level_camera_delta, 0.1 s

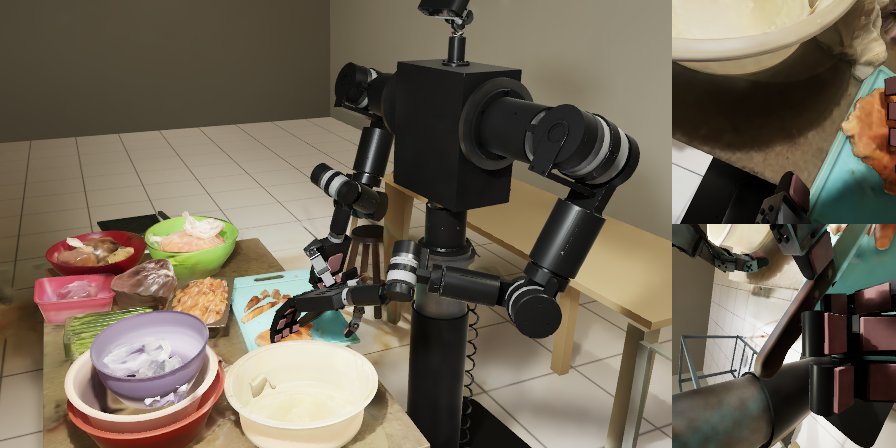R 11 832 1659, -43 62 -65, 53 76 37, 0, tips -18 94 159, -26 127 155, -16 94 83, -13 113 60. L -10 860 1484, 20 61 77, 86 -48 16, 117, tips -35 -91 164, 58 -215 209, 53 -241 183, 46 -262 153. Base. Camera 926, 0 34 94, 100 0 0

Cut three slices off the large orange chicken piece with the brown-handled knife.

R498501502500500500500t499500500i500500500m500500500r500500500 L500500500500500500501t500500500i500500500m500500500r501500500 B500500500
